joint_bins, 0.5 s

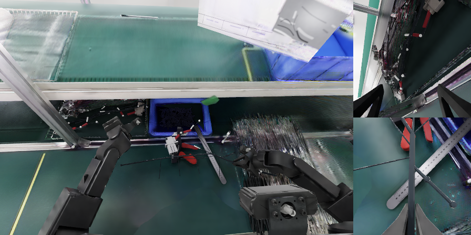R joints -8 49 30 -114 -47 27 52, 312 -166 125, 28 58 -76, 90 -44 -1, 9. L joints 17 -41 -19 102 -7 -22 -60, 492 359 176, 77 29 -56, -41 -45 -79, 69. Camera 69 159 814, 59 -9 -80, -8 -100 6

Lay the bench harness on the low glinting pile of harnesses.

148 171 99 118 98 127 113 6 154 115 90 99 78 107 179 182
